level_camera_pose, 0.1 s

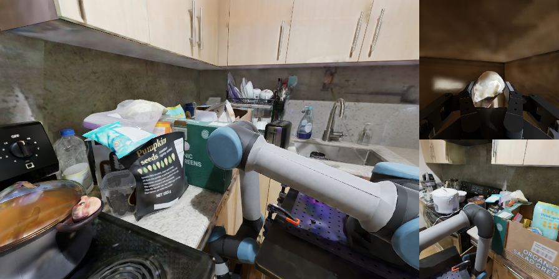R 72 812 387, 13 88 -46, -34 -39 -85, 47. Camera 885, 0 31 95, 100 -1 0
R518703347513588454466461415047

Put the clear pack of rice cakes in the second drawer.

R518703347513588454466461415064
